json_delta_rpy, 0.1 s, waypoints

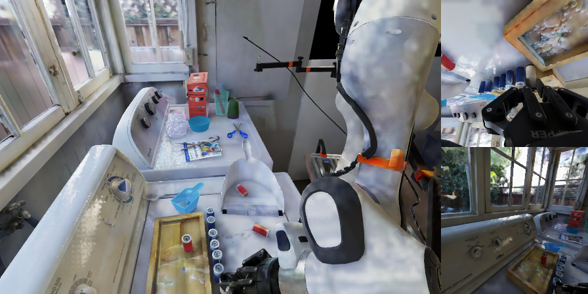R 401 449 73, 64 -25 -73, 37 93 0, 19. Camera 385 679 558, 12 -83 -54, -99 -15 0

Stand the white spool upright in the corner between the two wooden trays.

{"arm": {"position": {"x": 8.7, "y": -0.2, "z": -5.6}, "rotation": {"roll": -1.1, "pitch": -1.5, "yaw": -0.5}, "grip": 0.00}}
